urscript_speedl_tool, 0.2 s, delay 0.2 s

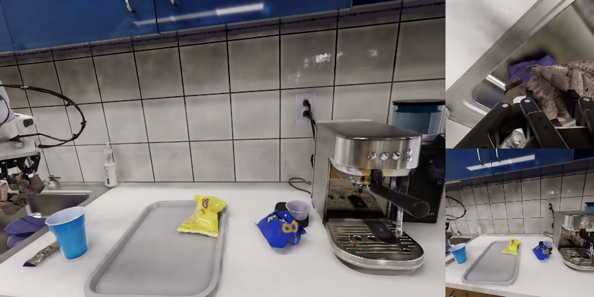R -644 227 623, -22 93 29, -80 0 -60, 36. Camera 414, -2 25 97, 100 7 0

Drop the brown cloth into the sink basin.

speedl(in_tool([-0.051, 0.087, 0.217, -0.12, -0.03, -0.36]), a=5)
rq_move(250)
